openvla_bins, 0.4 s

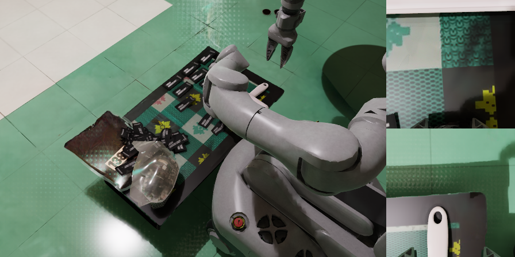R 326 -268 1393, -1 56 83, 74 56 -38, 54. L 130 -34 1410, 9 49 87, 72 58 -40, 32. Camera 1163, 2 -57 -82

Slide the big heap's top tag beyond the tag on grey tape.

128 128 128 128 128 128 117 129 128 128 128 128 128 101
